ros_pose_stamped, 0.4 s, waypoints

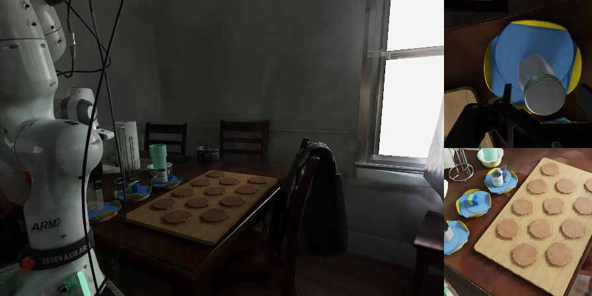R 193 366 115, -1 0 -100, -3 100 0, 76. Camera -123 -622 437, 69 69 -21, 70 -71 -4
pose: {position: {x: 0.1930, y: 0.3663, z: 0.1147}, orientation: {x: 0.017, y: -1.000, z: 0.001, w: 0.006}}
gripper: {position: 0.0760}

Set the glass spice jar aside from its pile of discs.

pose: {position: {x: 0.1935, y: 0.3652, z: 0.1156}, orientation: {x: 0.018, y: -1.000, z: 0.001, w: 0.002}}
